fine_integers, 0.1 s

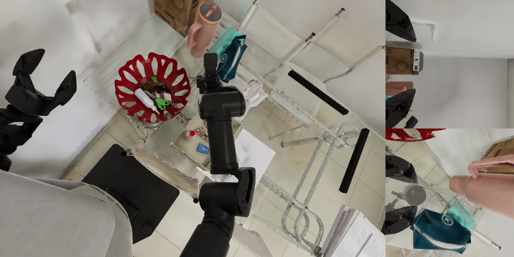R 678 10 103, 61 27 -74, 60 -78 21, 44. L 304 313 375, 96 3 29, 2 -100 3, 92. Camera 241 -66 855, 26 -2 -97, 58 -80 17
67751,975,10350,-27030,-10371,-11157,4412,30369,31297,37507,-18676,-545,-25232,9240

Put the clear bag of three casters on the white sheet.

68123,1292,14731,-26892,-10349,-11392,0,30373,31290,37511,-18679,-516,-25239,9240
